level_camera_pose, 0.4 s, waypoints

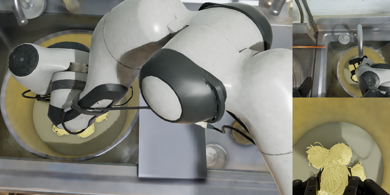R -214 1074 450, 9 98 19, 97 -14 22, 47. L -359 565 399, 1 89 46, 100 2 -6, 90. Camera 950, 0 92 38, 100 0 0
R447768363509598519597486522047 L410641350501589546600502494090

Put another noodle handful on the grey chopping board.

R474729351512598516599487508007
